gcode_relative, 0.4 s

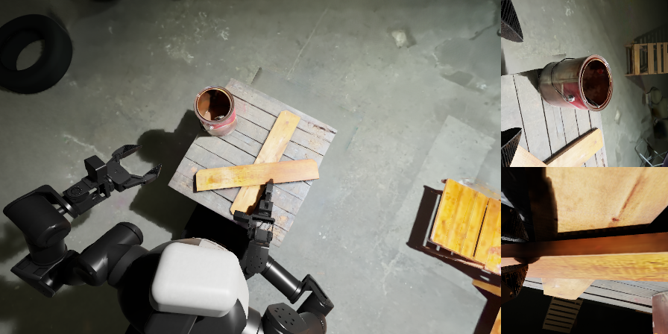R 399 -84 40, 87 20 -46, 41 23 88, 25. L 271 345 301, 80 -19 -57, -24 -97 -1, 92. Camera 287 -27 1060, 13 6 -99, 45 -89 0

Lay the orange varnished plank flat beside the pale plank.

T1 G91 G1 X1.2 Y0.8 Z6.9 A0.0 B0.0 C0.0 S0.0
